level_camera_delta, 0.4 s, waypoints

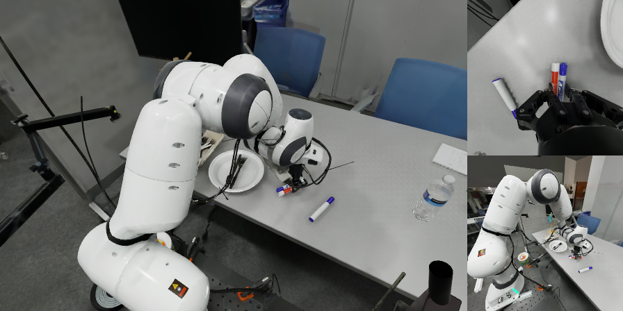R 156 852 655, -1 100 0, -43 0 90, 35. Camera 866, -6 71 70, 100 8 0

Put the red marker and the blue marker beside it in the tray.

R500475501500500500465
